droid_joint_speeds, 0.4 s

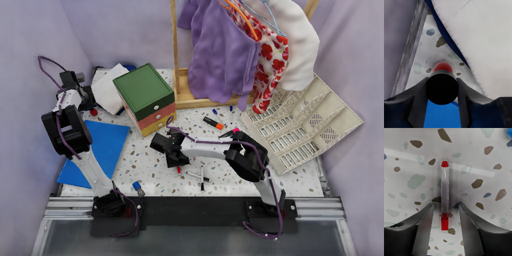R joints 66 121 87 -43 17 52, 191 72 16, 34 6 -94, 20 -98 1, 40. L joints 24 118 88 -26 2 3, 455 501 65, 53 19 -83, 35 -94 1, 39. Camera -167 11 968, 49 0 -87, 0 -100 0

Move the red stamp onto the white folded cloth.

[0.00, 0.00, 0.01, 0.00, 0.02, -0.01, 0.54, 0.00, 0.00, 0.00, 0.01, 0.00, -0.01, 1.00]
